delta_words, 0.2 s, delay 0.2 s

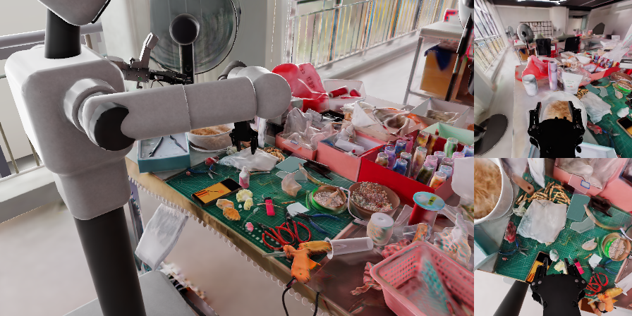R 27 579 1023, 14 98 17, 90 -5 -43, 43. L -197 449 1326, 90 26 35, 36 2 -93, 70. Camera 713, 0 51 86, 100 0 0

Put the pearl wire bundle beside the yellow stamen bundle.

R left 11 down 32 away 23 tipaway 1 cw 7 tipleft 3 open 1
